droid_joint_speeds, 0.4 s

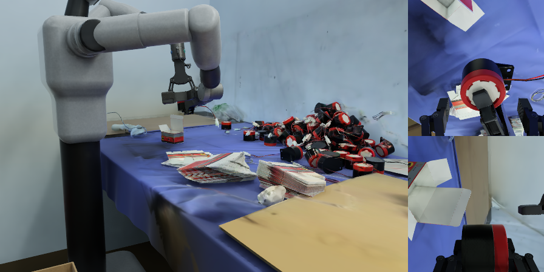R joints 98 35 -129 -94 -15 -26 -24, 409 61 170, 6 96 -26, 2 26 97, 40. L joints -130 29 131 -94 127 -14 61, 414 80 214, -2 -27 -96, 89 -44 11, 72. Camera -222 -1248 314, 48 86 -18, 87 -48 0

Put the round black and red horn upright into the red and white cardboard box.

[0.00, 0.00, 0.00, 0.00, 0.00, 0.00, 0.00, 1.00, 0.06, 0.00, -0.02, 0.00, 0.04, -0.02, -0.03, 0.00]
